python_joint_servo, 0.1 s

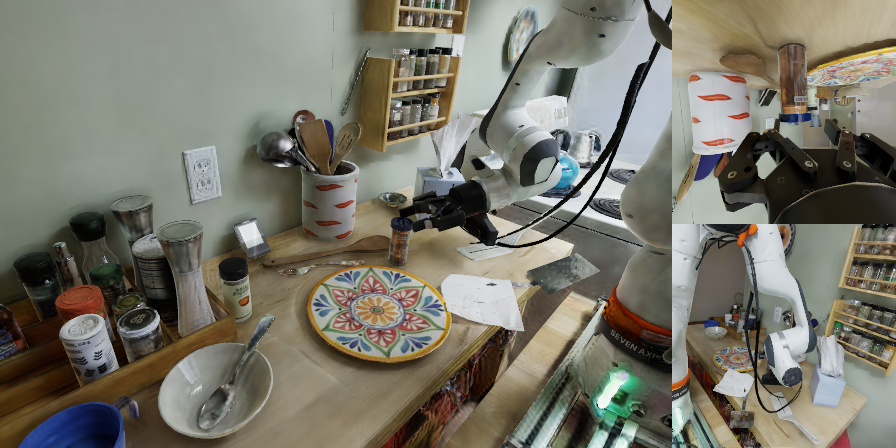R joints -21 10 -12 -151 84 102 -159, 428 2 114, 49 82 -29, -85 53 6, 70. Camera 24 616 467, 64 -62 -46, -69 -73 3
arm.servo_j([-0.362, 0.171, -0.207, -2.632, 1.467, 1.780, -2.767])
arm.gripper.move(0.070)

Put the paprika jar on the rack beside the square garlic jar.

arm.servo_j([-0.355, 0.214, -0.197, -2.603, 1.491, 1.791, -2.798])
arm.gripper.move(0.071)
